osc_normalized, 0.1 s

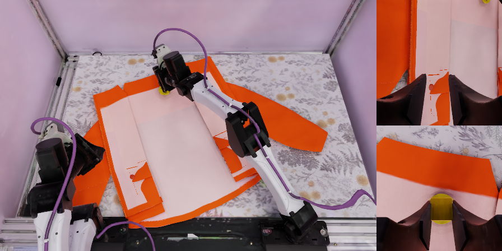R 547 121 73, 66 52 -55, 61 -79 -1, 26. L 194 294 179, 82 -4 -58, 33 -79 52, 30. Camera -173 0 971, 50 2 -86, 1 -100 -2

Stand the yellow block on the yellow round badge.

[0.000, 0.000, 0.000, 0.000, 0.000, 0.000, 0.68, 0.000, 0.000, 0.000, 0.000, 0.000, 0.000, 0.30]
